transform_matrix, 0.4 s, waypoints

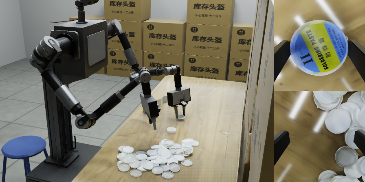R 507 -217 126, 14 10 -98, 58 -81 0, 64. L 574 160 29, 14 -9 -99, -56 -83 0, 53. Camera 953 -1675 868, -32 88 -34, 94 34 0
right matrix: 0.799 0.584 0.144 0.507 0.575 -0.812 0.101 -0.217 0.176 0.002 -0.984 0.126; gripper: 0.064
left matrix: 0.813 -0.564 0.143 0.574 -0.556 -0.826 -0.093 0.160 0.170 -0.004 -0.985 0.029; gripper: 0.053

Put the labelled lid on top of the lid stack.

right matrix: 0.798 0.585 0.141 0.509 0.576 -0.811 0.102 -0.220 0.173 0.000 -0.985 0.126; gripper: 0.063
left matrix: 0.815 -0.561 0.148 0.554 -0.553 -0.828 -0.095 0.046 0.176 -0.004 -0.984 0.037; gripper: 0.048
